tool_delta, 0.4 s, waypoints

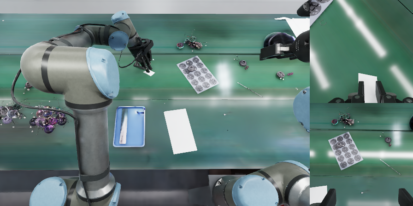R 371 439 380, -2 87 49, 100 0 3, 88. L -24 839 631, 42 87 -27, -53 -1 -85, 20. Camera 872, 1 89 45, 100 -1 0

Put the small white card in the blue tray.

L498499499501500501502
